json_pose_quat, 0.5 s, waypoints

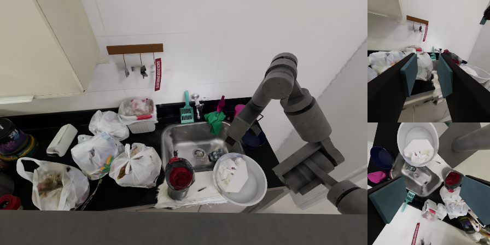R 427 -187 682, 8 10 -99, -76 65 1, 74. L 150 239 484, 98 -20 4, -21 -98 7, 28. Base. Camera 70 -1 1168, 64 -1 -77, 1 -100 1
{"right": {"position": [0.427, -0.187, 0.682], "rotation": [0.056, -0.420, 0.905, 0.029], "gripper": 0.074}, "left": {"position": [0.150, 0.239, 0.484], "rotation": [0.099, 0.693, -0.047, 0.713], "gripper": 0.028}, "base": [0.000, 0.000, 0.000]}

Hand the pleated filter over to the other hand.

{"right": {"position": [0.429, -0.189, 0.557], "rotation": [0.057, -0.418, 0.906, 0.025]}, "left": {"position": [0.148, 0.238, 0.356], "rotation": [0.100, 0.694, -0.049, 0.711]}}
